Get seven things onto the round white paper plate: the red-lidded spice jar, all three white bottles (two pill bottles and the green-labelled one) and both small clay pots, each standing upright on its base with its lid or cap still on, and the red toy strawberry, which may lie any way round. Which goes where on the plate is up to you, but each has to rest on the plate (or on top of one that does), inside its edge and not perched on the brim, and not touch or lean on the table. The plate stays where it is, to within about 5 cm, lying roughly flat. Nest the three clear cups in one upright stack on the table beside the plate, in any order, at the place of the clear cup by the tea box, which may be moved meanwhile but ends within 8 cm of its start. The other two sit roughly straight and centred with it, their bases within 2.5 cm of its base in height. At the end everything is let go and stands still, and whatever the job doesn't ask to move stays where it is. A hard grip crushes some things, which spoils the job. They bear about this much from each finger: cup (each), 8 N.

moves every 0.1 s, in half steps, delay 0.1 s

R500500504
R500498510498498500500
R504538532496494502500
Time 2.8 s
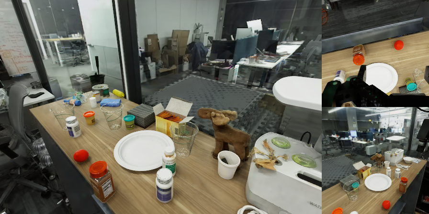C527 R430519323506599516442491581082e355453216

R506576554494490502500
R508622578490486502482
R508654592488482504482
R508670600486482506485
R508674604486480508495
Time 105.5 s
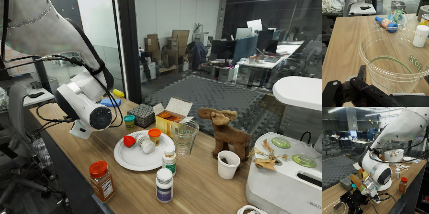C527 R408585419442534574579500562082e432469302

R498498502
R496500498
R496502496
R496510490
R498516488
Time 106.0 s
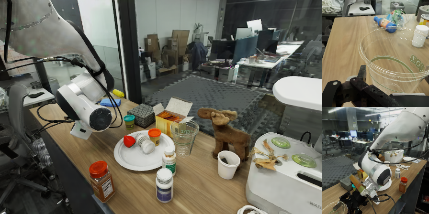C527 R407586420442534574579500561082e432470303

R498518486
R496518486
R490514496
R486512504
R482510510
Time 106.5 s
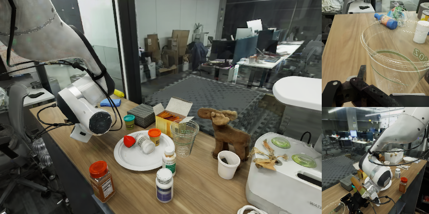C527 R407589419442534574579500561082e433471304

R482510516
R488508514
R494508510
R500508504
R502506500
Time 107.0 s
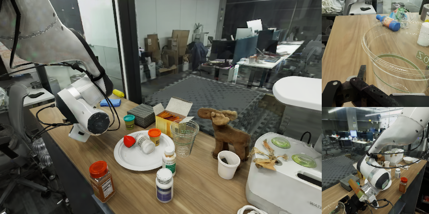C527 R404589421441533574579500562082e432473305

R504506498
R504506498
R502504498
R502504498
hold
hold
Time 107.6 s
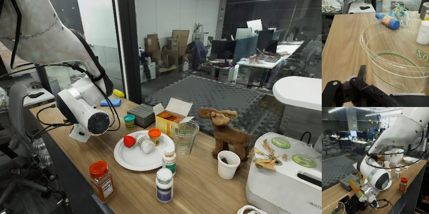C527 R405590421442534574579500562082e432473306

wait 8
R502496500
R502492500
R504486502
R504480502
R504480502
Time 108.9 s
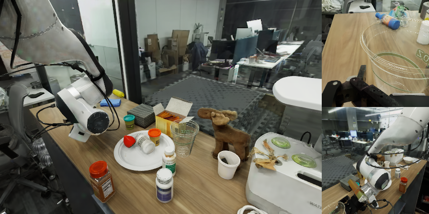C527 R404590422442534574579500562082e432473306

R504480500
R504484498498500500492
R504486496498500500492
R504488494498500500494
R504490494
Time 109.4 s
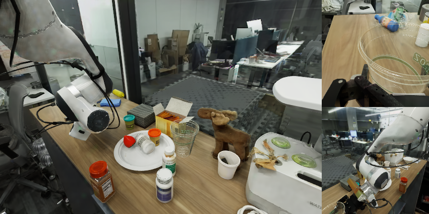C527 R405589422442534574579499562074e432472305

R502490494
R500492492
R498496492
R498500492
R498502494
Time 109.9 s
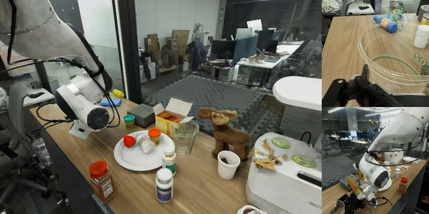C527 R405587422443534574579500561074e431471305

R500502496
hold
R502498498
hold
R500494500
R498484500
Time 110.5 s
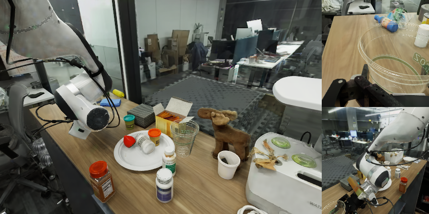C527 R405587422443534574579500561074e431471304

R498476500
R498464500
R496454500
R496458498
R496466498
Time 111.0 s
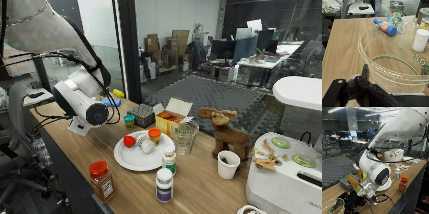C527 R405583422443534574579500561074e430468303

R496480496
R496490496
R496498498
hold
hold
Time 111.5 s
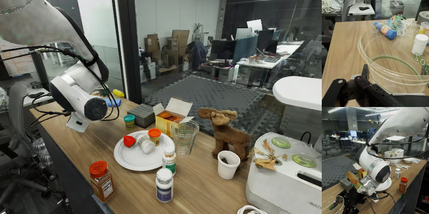C527 R405580421443535574579499561074e428466302

R498498502
R498498502
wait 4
R500494502
R500488502
R506466500
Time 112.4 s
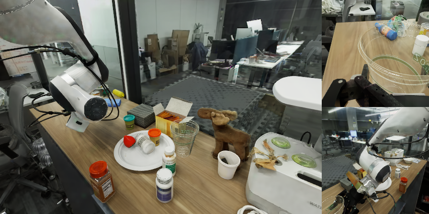C527 R405579421442535574579500562074e428465301

R514444496500502500500
R536412486500508500500
R554390474500510500500
R580392456500516500500
R600402442500520500500
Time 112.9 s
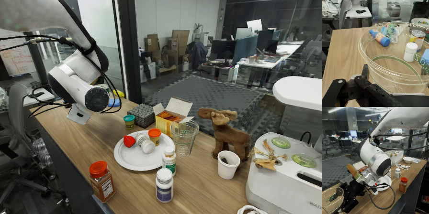C527 R411569421445534576581500558074e427460296

R610430432500522500500
R614452430500522500500
R614472434502524502500
R614480438502524502500
R614484444502524502500
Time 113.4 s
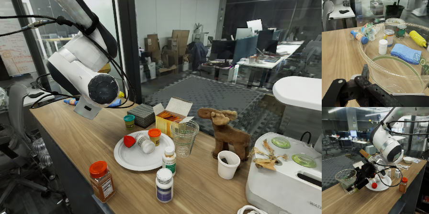C527 R433559411456536583588500547074e424451285

R614482448504526502500
R614480450504526502500
R616478452504526502500
R616476452506526502500
R618476452506526502500
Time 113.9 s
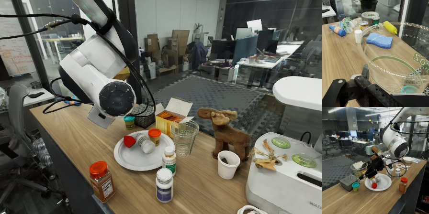C527 R456559400469537588594500533074e426450280

R618476452506526500500
R620478454506528500500
R622476459506528500500
R624476461506526500500
R626476461506526500500
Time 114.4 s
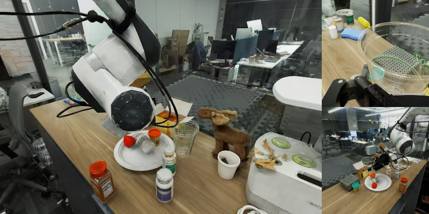C527 R478559389483537591598500518074e428449275

R628478463506526500500
R632482463506526500500
R634486463506528500500
R634490465506528500500
R634496467506526500500
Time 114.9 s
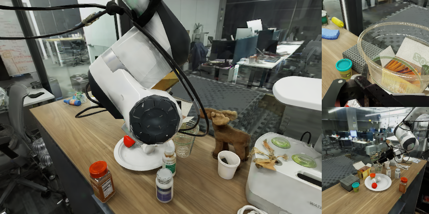C527 R500556378498537593600500503074e430450272

R620500474504524500500
R608502480504522500500
R580504492504516500500
R560504502502512500500
R542504508502510500500
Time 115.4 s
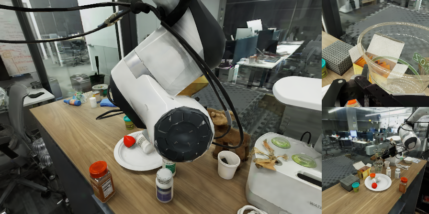C527 R517555371508535593600500492074e434452271

R530504512502508498500
R524502512502506498500
R522502512502506498500
R522502512502506498500
R522504512502506498500
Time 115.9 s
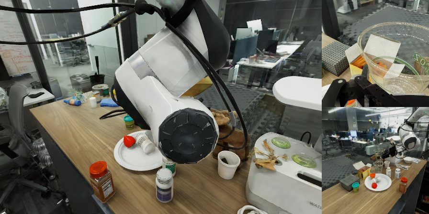C527 R519555371509535593599501490074e435453271

R518504510
R512506508
R506504506
R502502502
hold
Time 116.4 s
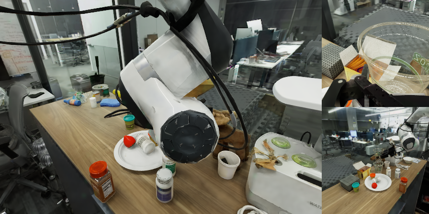C527 R521555372511534593599501488074e437454272

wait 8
R498502500
R498506500
R498520500496500500500
R498534502
R496548502494500502500
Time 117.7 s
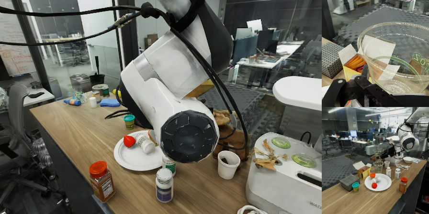C527 R522556372512535593599500488074e437454272

R498558504494500502500
R500560504494500502500
R504558506
R508548506496500500500
R510538506
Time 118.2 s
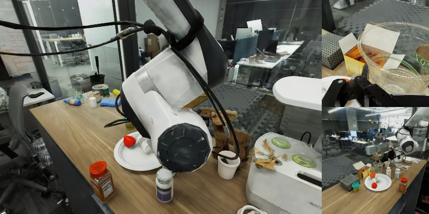C527 R520564372511538592599500488074e439457274

R512526506
R510518506
R510512506498500500508
R508510504498500500508
R508508504498500500506
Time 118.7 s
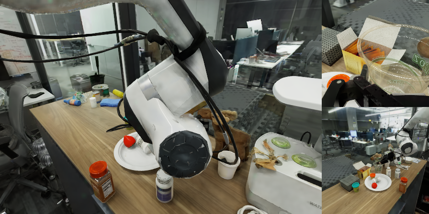C527 R520568372511539591599500488079e441459275

R506508504
R506508504
R504506502
R502504502
hold
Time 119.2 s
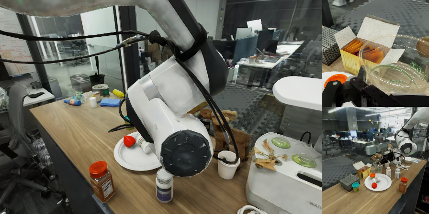C527 R521569373511539591599500488082e442459275

hold
hold
R498500498496500500500
R498500496494500502500
R496502494482498504500
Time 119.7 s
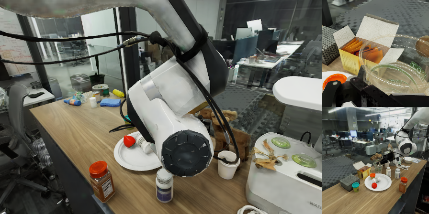C527 R522569373512540591599500487082e442460276

R496502492472498504500
R496498492462500506500
R494494490458502504500
R492494488458502504500
R490494486462502504500
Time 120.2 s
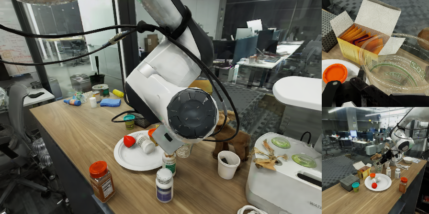C527 R522571372509558581599500489082e439458279

R492494486474502504500
R492494486484502504500
R494496484492500504500
R494498484
R494496486
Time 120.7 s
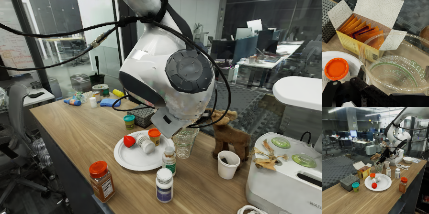C527 R522571372509570571599499488082e435457282

R492496490
R490496494
R488496496
R488496496
R490496496
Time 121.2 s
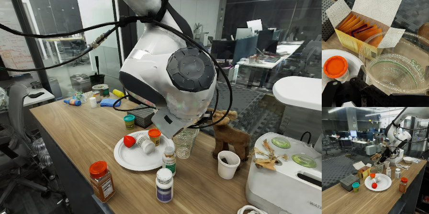C527 R522571371509570571599500488082e435457281

R492498498
R496498498
hold
hold
hold
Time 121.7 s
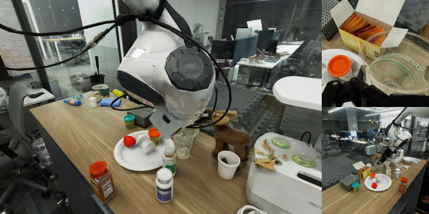C527 R521570370508570571599500488082e434456281

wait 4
R502500498
R500500496
R500500490
R498500484
R496500478
R494498474
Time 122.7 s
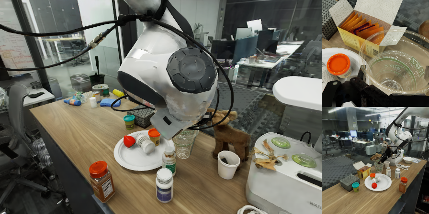C527 R521570369508570571599501488082e434456280

R494498478
R494496482
R494496490
R494498494
R494498496
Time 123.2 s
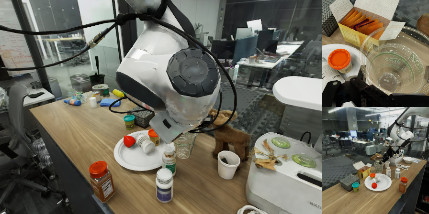C527 R521570366508570571599502487082e434455279

R496498498
hold
hold
hold
hold
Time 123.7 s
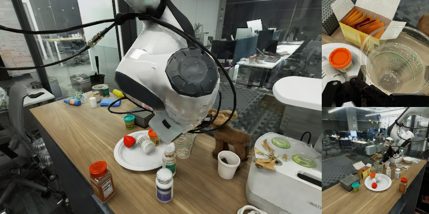C527 R521570365508570571599501488082e434454279

hold
hold
hold
hold
R500500500
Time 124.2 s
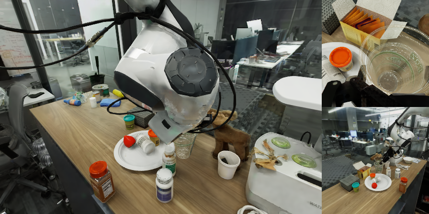C527 R520570365508570571599500489082e433454278

R500500498498502500500
R500502492492502500500
R498502486488502500500
R498502482482500502500
R496502480478502502500
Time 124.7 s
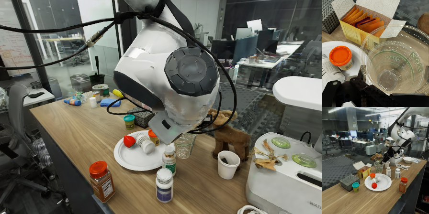C527 R520570364508571570599500489082e433454278

R496502480476502502500
R496502480476504502500
R498504484480504500500
R500504488484504498500
R502504492488504498500
